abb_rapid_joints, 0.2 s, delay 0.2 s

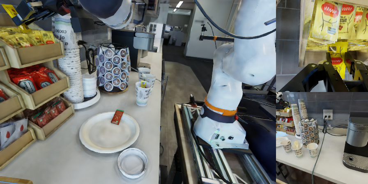R joints 2 1 13 -131 20 194 -19, 691 127 368, 87 14 -48, -17 99 0, 30. Camera 282 516 393, 10 -88 -46, -98 -16 9
MoveAbsJ [2.1,0.6,12.6,-131.0,20.3,194.4,-18.5], vmax, fine, tool0;
g_MoveTo 30.2;

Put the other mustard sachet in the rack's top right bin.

MoveAbsJ [1.7,1.3,12.7,-130.6,18.5,195.0,-16.8], vmax, fine, tool0;
g_MoveTo 0.0;
